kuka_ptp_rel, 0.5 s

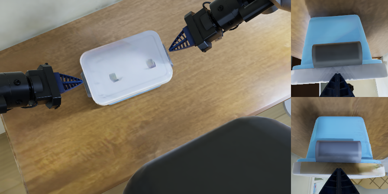R joints -76 -69 105 -59 5 -61 150, 426 -219 147, 9 76 -64, -100 8 -3, 0. L joints -85 50 -111 -57 2 -56 -151, 452 78 147, -3 -77 -64, 99 -9 5, 0. Camera 145 10 853, 24 -12 -96, -44 -90 0

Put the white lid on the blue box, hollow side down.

R: PTP_REL {A1 2.35, A2 -3.14, A3 -1.75, A4 -0.01, A5 -1.24, A6 -1.20, A7 -5.59}
R: GRIP(60.5)
L: PTP_REL {A1 2.94, A2 4.42, A3 4.15, A4 -1.58, A5 -2.31, A6 -0.30, A7 4.19}
L: GRIP(60.3)
